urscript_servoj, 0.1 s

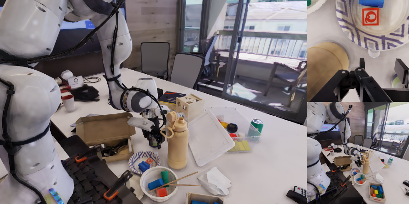R joints 25 41 -16 -134 7 170 0, 470 23 69, -3 -17 -99, -9 98 -16, 51. Camera -16 -467 652, 63 64 -44, 71 -71 -2
servoj([0.4376, 0.7146, -0.2776, -2.3373, 0.1151, 2.9747, -0.0060])
rq_move(108)

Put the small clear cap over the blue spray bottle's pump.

servoj([0.3996, 0.8020, -0.2504, -2.2898, 0.1185, 3.0172, -0.0127])
rq_move(107)
